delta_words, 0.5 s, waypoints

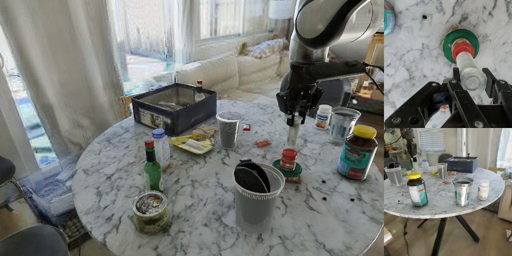R 283 304 629, 1 100 1, -95 1 -32, 35. Camera 499, -1 45 89, 100 3 0

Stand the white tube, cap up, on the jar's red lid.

R down 27 tipaway 0 close 34
